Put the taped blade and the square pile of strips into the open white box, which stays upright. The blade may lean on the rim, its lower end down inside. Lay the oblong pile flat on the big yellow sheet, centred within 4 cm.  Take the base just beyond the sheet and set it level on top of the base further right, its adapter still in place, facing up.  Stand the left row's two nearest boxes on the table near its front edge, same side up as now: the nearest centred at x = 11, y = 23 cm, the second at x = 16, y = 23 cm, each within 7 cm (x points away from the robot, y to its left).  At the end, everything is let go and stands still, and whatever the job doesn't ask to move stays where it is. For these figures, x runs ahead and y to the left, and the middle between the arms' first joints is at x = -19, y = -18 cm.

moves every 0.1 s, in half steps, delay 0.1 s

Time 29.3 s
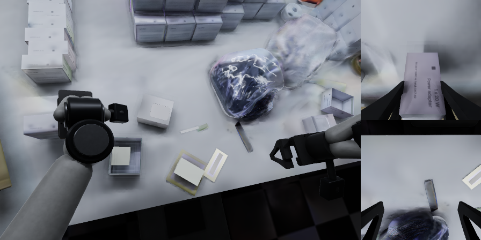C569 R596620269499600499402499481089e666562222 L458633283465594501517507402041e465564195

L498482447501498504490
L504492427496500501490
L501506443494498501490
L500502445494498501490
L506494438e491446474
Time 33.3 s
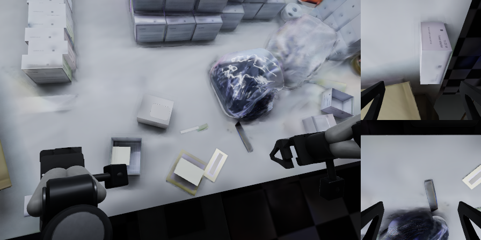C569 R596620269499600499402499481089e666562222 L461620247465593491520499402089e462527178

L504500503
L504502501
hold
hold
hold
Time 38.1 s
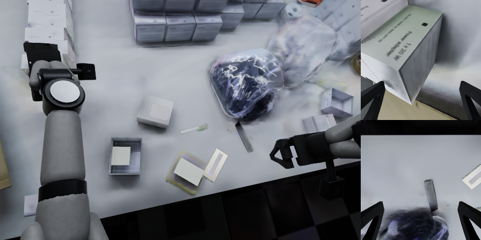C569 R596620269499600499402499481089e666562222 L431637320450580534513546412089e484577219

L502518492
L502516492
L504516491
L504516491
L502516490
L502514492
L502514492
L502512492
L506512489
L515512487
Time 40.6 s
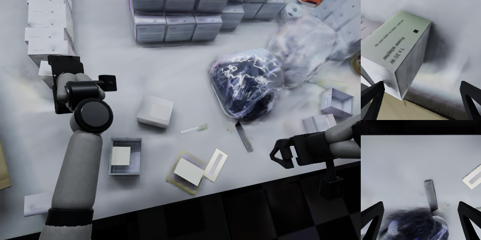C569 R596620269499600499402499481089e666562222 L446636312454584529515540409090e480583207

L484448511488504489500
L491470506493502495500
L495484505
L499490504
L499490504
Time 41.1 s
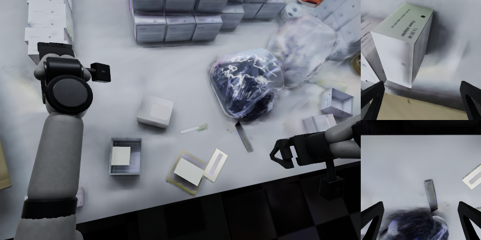C569 R596620269499600499402499481089e666562222 L444629313460589523515531406090e478577211

L501490504
L501492504
L501492504
L499492504
L500496502
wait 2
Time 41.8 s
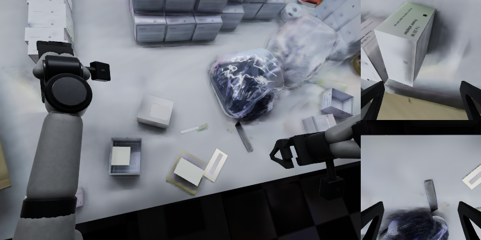C569 R596620269499600499402499481089e666562222 L444628313460589523515531406090e478576212

hold
L500504510494506499500
L500508520490510498500
L502510531488514498500
L510512541488520498500
L508504530494514499500
L508506520
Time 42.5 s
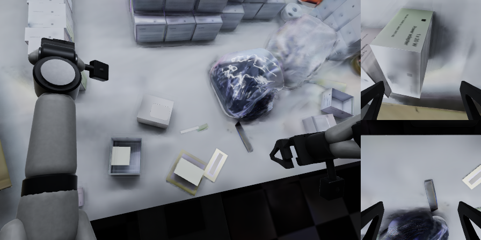C569 R596620269499600499402499481089e666562222 L443632317464592516506520402090e481571220

L504516511
L503518505
L503516505
L501514506
L503516505
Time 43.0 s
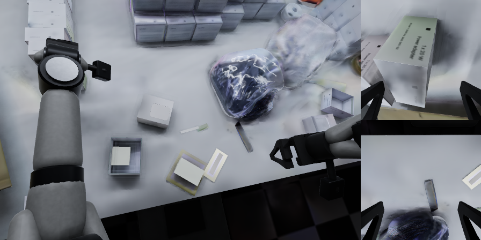C569 R596620269499600499402499481089e666562222 L444635318464592517505520402090e484570223

L503508507
L503506507
L501508506
L501510504
L503510505
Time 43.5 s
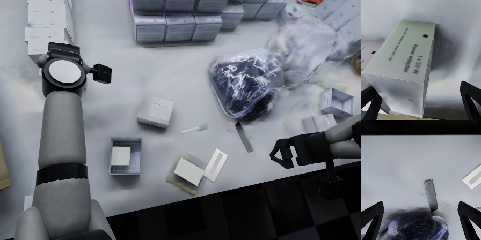C569 R596620269499600499402499481089e666562222 L444638318464592517505520402090e485571224

L503506507
L503504505502500500460
L503498507502500500460
L501498504502500500460
L501496506502502502460
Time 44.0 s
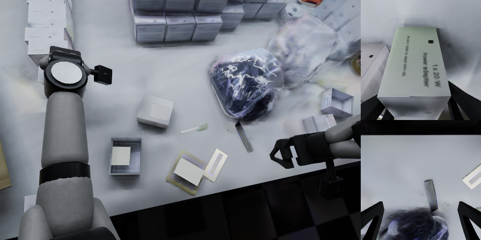C569 R596620269499600499402499481089e666562222 L444639318464592517505520402049e486571224

L500500502502500502460
L500500502502500500460
L502500502500500500460
L502500502500500500460
L501498504
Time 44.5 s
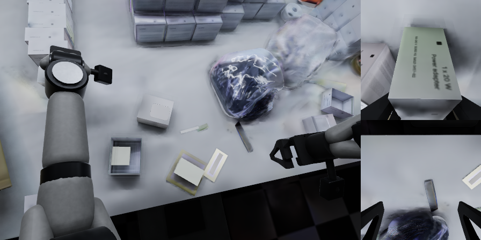C569 R596620269499600499402499481089e666562222 L444640319464592517505520402041e486571225

hold
hold
hold
L503486493
L507474483
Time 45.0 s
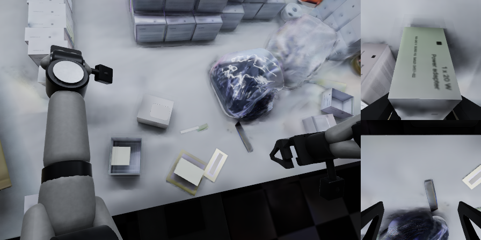C569 R596620269499600499402499481089e666562222 L444639319464592518504521402041e485571224

L505472452
L498480426492494500490
L493494419488494500490
L493504421490494500490
L497506418490494500490
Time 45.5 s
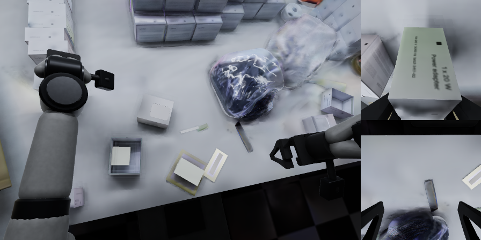C569 R596620269499600499402499481089e666562222 L447631309464592517506520402041e476574210

L499508412488492500490
L495510440490494500490
L495510442490496500490e472472464
L501502431490494498490e468460457
L496496418490494500490
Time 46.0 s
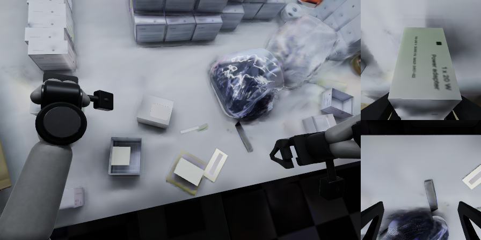C569 R596620269499600499402499481089e666562222 L448632293465593509509513401041e469572198

L490498445494494501490
L493504444492494500490
L499504431490492498490
L498502414488492500490e473438458
L493502442492494500490e482448478
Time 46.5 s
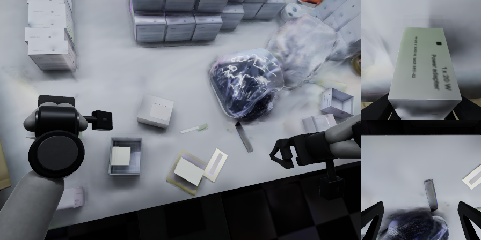C569 R596620269499600499402499481089e666562222 L449631278465594503514508401041e463564188

L492498447493496503490
L495492440496494501490
L499498422490494500490
L494512427490494500490
L495518440492496500490
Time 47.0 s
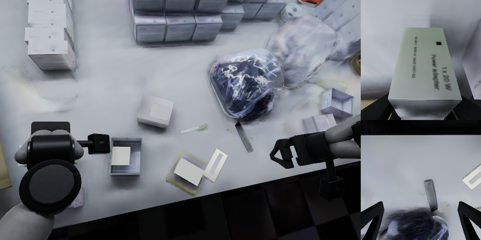C569 R596620269499600499402499481089e666562222 L449631264465594497517503402041e459552182

L497528463494496501490
L500538480
L502534492
L502528492
L502524492
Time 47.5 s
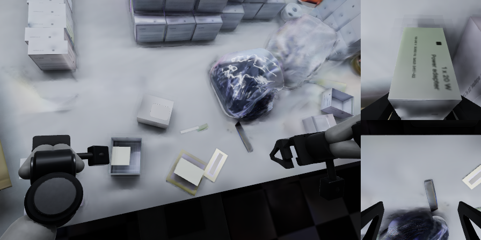C569 R596620269499600499402499481089e666562222 L449636258465594494519500402041e459551180

L501522494
L501516494e501500504
L501510494e501494504
L498498500500500500515
L498500500500500500515
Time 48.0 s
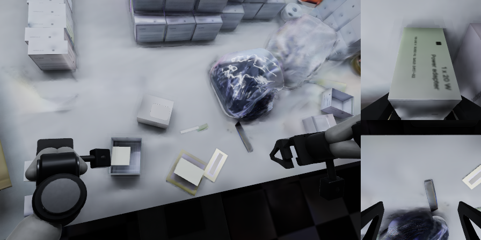C569 R596620269499600499402499481089e666562222 L449640258465593493518500402041e459553181

L501502496500500500514
L501502496
L501504496
L499502496
hold
L498484498
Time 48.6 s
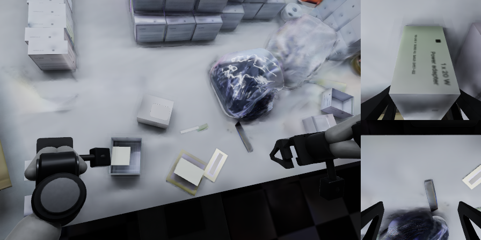C569 R596620269499600499402499481089e666562222 L449639258465593494518500402054e459552181

L500468498
L492430500501500494511
L482402499502500488511
L455384501507500483524
L447390498507500475519
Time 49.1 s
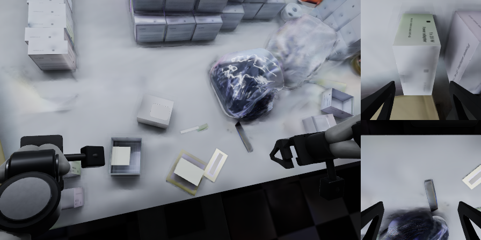C569 R596620269499600499402499481089e666562222 L448626257474596494519499402068e459539179

L451420492506498481517
L464442497504498489508
L492476500502502492505
L498494500
hold
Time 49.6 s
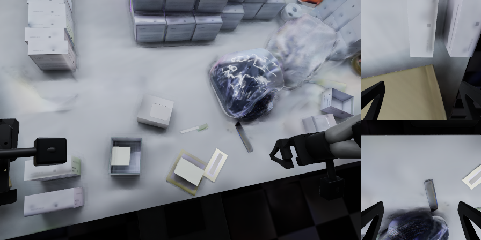C569 R596620269499600499402499481089e666563222 L440611257487599498519500402089e461523177

hold
R498506508e495508503
R495526527504494503500e482530511
R489554545506488503500e463554521
R474572548504482501500e447566533
R456576536502474500500e435564540
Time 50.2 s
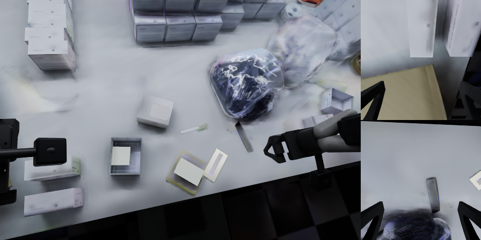C569 R595629275499600500403499475089e662569224 L440611256487599498519500402089e461523177

R450564525502472498500e436550538
R460536517502480498500e454528528
R478510508500492500500e479510514
R495498507
R503500505
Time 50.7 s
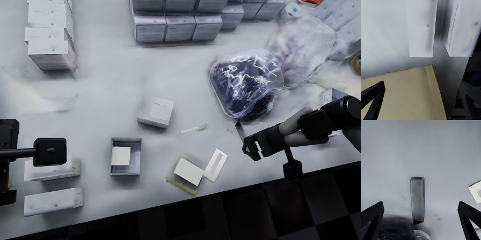C569 R587640279500600500408500461089e651579231 L440611256487599497519500402089e461523177

R506502503
R506500501
R504500501
hold
R502504502502500500491
R502508502502500500491
R500508502500500500495e503484507
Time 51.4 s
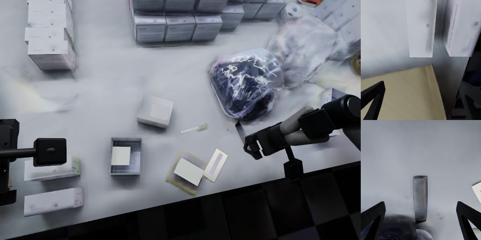C569 R588640280501600502408501461082e651578231 L440611256487599497519500402089e461523177

R497510495e506476511
R500508500500500500489
R504502511502502500489
R498508502500502502494
R498510500e503486507
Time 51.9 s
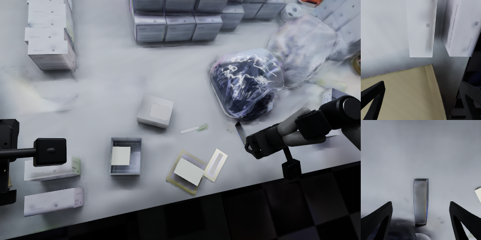C569 R588642279501600501409502459068e651576232 L440611256487599497519500402089e461523177

R496510501500500502489e502482509
R500508502500500502489
R504506509502502500493
R500508502
R498510500498502502492
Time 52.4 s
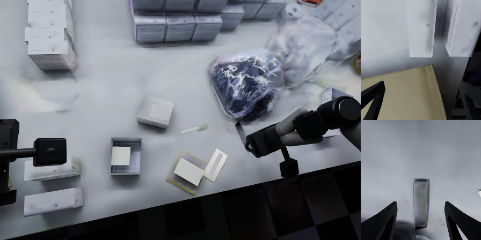C569 R588644280501600502409502459056e651575233 L440611256487599497519500402089e461523177

R496510499498500502492
R496510499
R496510499
R496512497
R497512495
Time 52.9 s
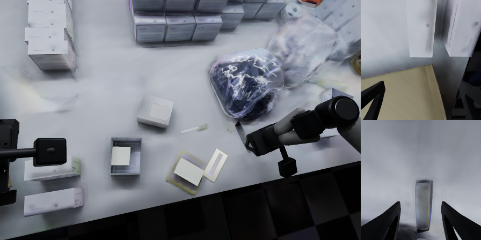C569 R588646281501600502409502459048e650576233 L440611256487599497519500402089e461523177

R496512497e500500500
R498512498e500498500
R499512496500502502494
R496508499500502502494
R496508501
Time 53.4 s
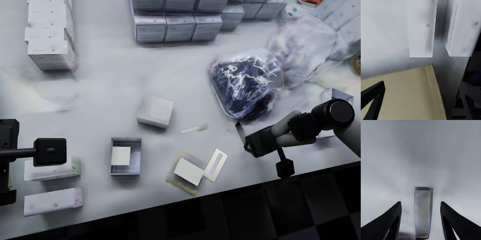C569 R588649280501600501409502459044e650577233 L440611256487599497519500402089e461523177

R494508499
R496510497
R496510497
R496510497
R497510495
